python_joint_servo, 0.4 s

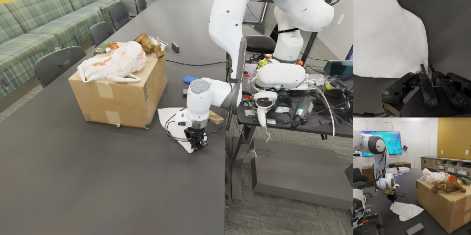R joints 35 52 12 -110 -31 159 19, 366 445 17, 0 0 -100, -79 61 0, 9. Camera 317 1009 718, 17 -72 -67, -97 -22 -1
arm.servo_j([0.613, 0.910, 0.215, -1.919, -0.541, 2.775, 0.335])
arm.gripper.move(0.009)

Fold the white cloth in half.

arm.servo_j([0.615, 0.911, 0.213, -1.920, -0.540, 2.778, 0.348])
arm.gripper.move(0.000)
